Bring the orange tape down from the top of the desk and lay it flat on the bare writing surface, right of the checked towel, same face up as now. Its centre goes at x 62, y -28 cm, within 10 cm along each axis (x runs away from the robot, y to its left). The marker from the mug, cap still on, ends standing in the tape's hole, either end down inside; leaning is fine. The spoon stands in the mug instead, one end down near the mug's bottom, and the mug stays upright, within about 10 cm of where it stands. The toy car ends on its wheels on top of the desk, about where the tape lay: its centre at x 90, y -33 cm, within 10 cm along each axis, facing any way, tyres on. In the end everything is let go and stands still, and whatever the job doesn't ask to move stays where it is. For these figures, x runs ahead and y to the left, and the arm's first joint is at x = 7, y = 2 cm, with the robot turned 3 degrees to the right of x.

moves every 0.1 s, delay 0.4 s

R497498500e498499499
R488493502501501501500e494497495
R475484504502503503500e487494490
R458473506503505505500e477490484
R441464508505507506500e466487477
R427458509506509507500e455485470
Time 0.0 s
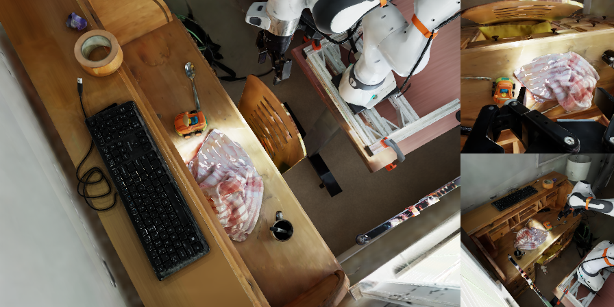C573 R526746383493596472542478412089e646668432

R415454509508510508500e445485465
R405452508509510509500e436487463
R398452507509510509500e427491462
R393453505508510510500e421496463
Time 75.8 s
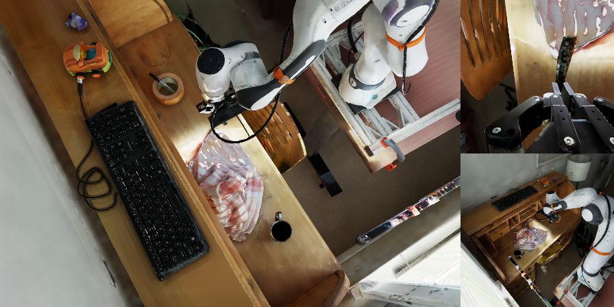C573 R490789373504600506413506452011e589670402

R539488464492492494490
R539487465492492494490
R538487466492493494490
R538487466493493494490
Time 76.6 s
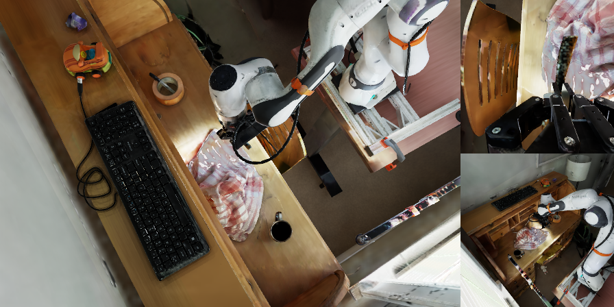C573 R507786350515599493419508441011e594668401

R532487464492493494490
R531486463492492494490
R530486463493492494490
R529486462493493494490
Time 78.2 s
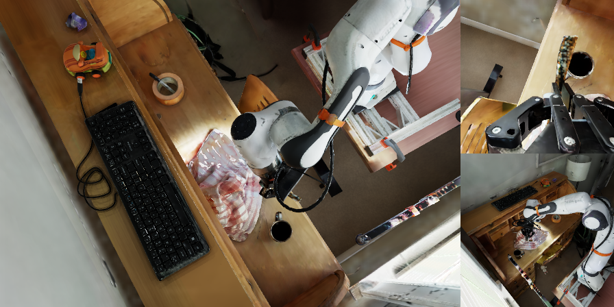C573 R540777301540588474437505422011e595670393

R520490456492493492490
R519493456493493492490
R518495456493493493490
R514507463494494494490
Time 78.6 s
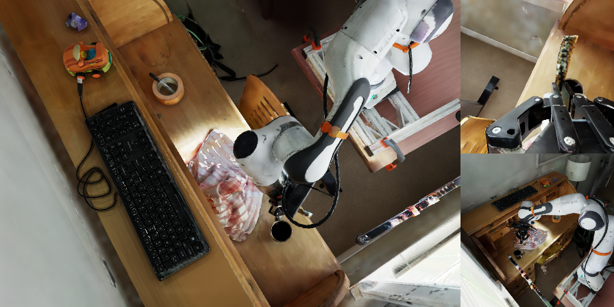C573 R548774287548583470443503418011e591673388

R510518470494495494490
R504527481496496496490
R498533489496498497490
R495534493497499499490
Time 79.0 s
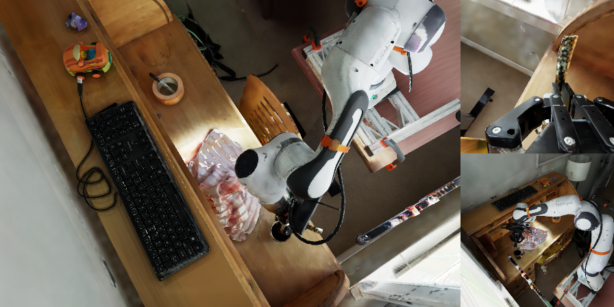C573 R553774276553578468448501415011e588677384

R494533495
R494532496
R494531497
R495521497
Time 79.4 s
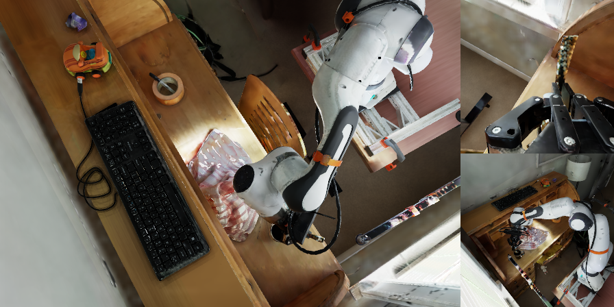C573 R555782271558575469451501413011e583682379

R495519498
R495517498
R495516499
R496513499
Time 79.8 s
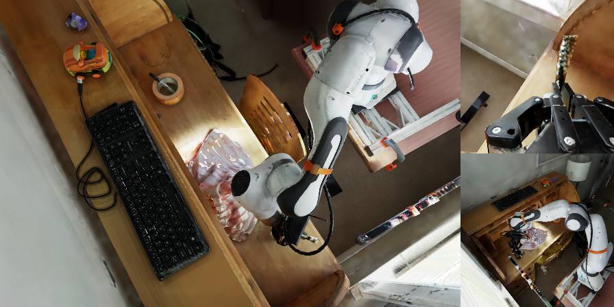C573 R554794271558575469452501412011e579686376

R496511499
R496509498
R496508498
R497508498
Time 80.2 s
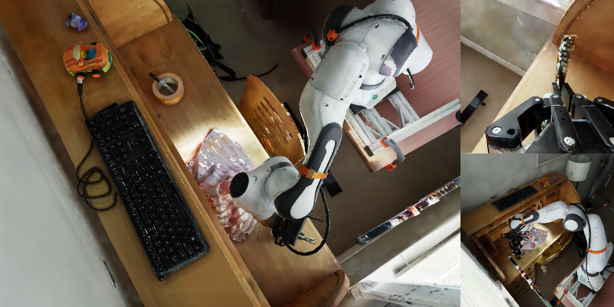C573 R554800271558575469452501412011e577689375

R497508498
R497508499
R497505498
R497502498
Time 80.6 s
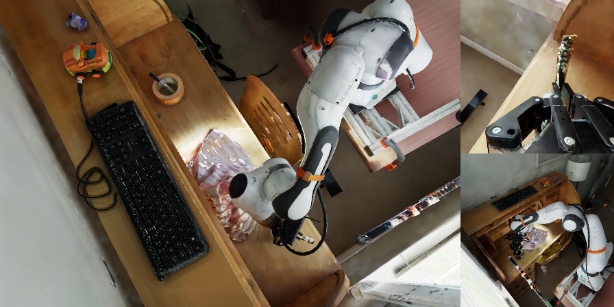C573 R553803271558575469452501413011e576690374

R497500498
R497499498
R498499498
R498499498
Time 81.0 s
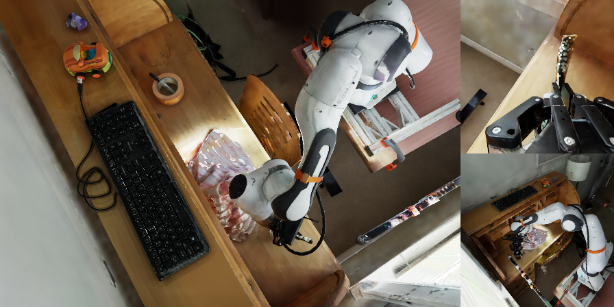C573 R553805271558575469452501413011e575691373

R499498498
R499498499
R500498499
hold
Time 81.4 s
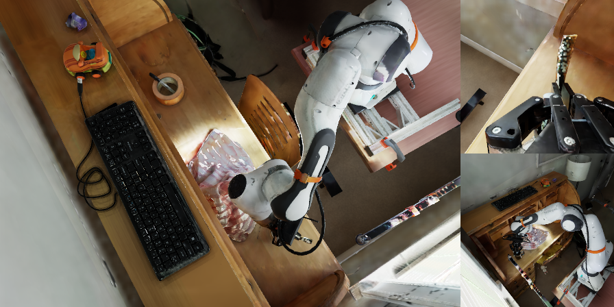C573 R553806271558575468452500412011e575691373

hold
hold
hold
hold
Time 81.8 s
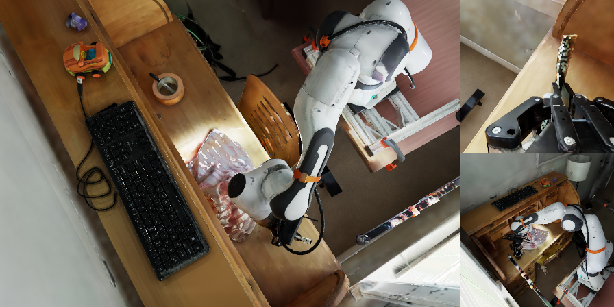C573 R552805271558575467452499413011e575691374

hold
R500500501500500500534
R500501501500500500534
R500501501500500500533
R500501501500500500523
R495491503500500500513
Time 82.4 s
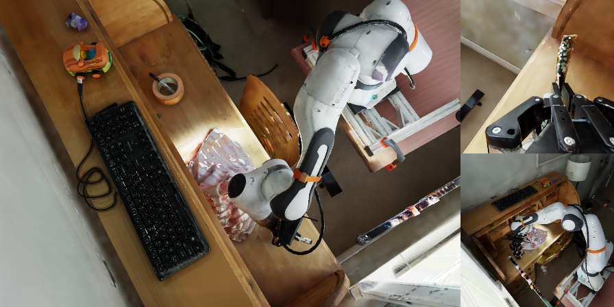C573 R552805271558575467451499413012e575691374

R491481506
R486468509
R484458513
R485456515
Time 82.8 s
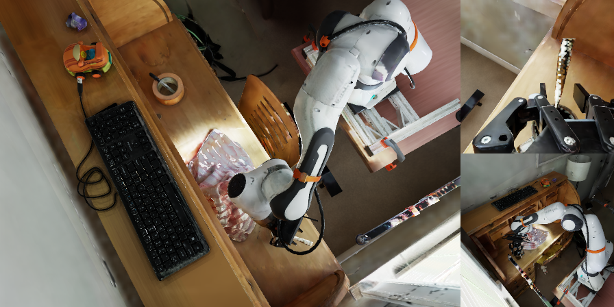C573 R552805271558575467451499413044e575691374

R487458516
R494471513503499499500
R499484511504499499500
R502493509505499499500
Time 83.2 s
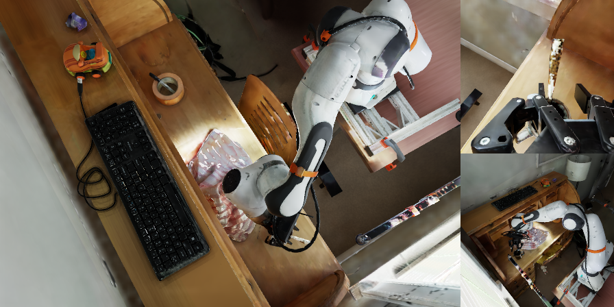C573 R547797272557574465451497413046e575689376

R504497508505499499500
R503497507505499499500
R503497507505500499500
R501498506504500500500
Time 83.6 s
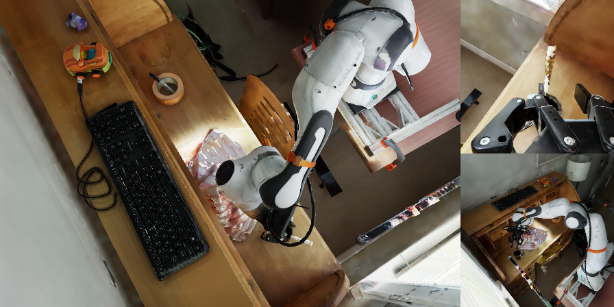C573 R544790273557573464451496413046e576687379

R500498505503500500500
R500498503
R499499502
hold
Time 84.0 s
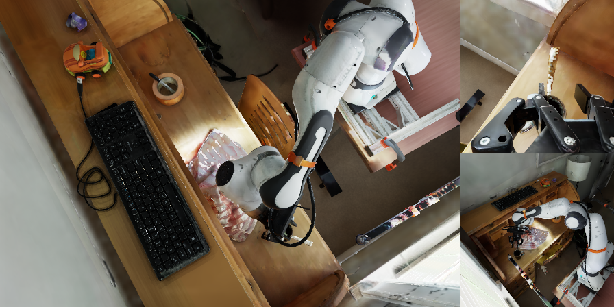C573 R545790274559573466451498413046e576687379

hold
hold
hold
hold
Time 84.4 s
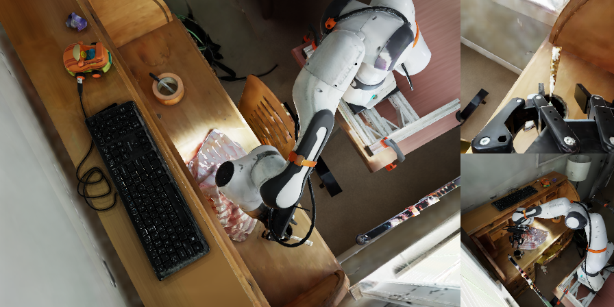C573 R545790275559574467451500413046e576687379

hold
hold
hold
hold
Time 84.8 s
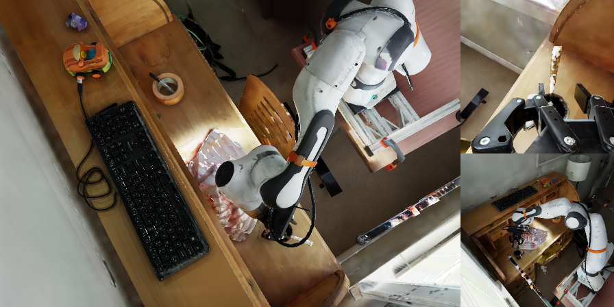C573 R545790275558574467451500413046e576687379

hold
hold
hold
hold
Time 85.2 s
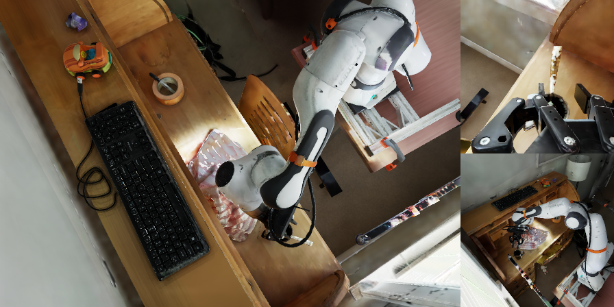C573 R545790275558574467451500413046e576687379

hold
hold
hold
hold
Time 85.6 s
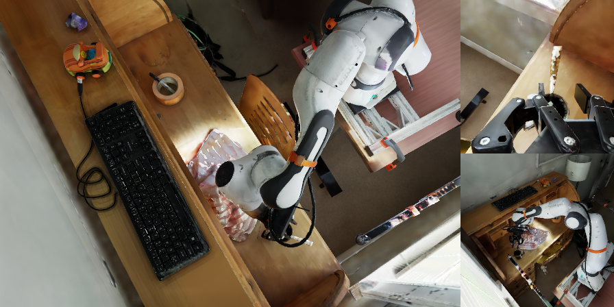C573 R545790275558574467451500413046e576687379

hold
hold
hold
hold
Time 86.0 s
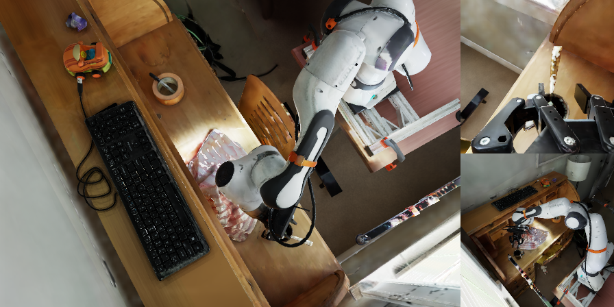C573 R545790275558574467451500413046e576687379

done
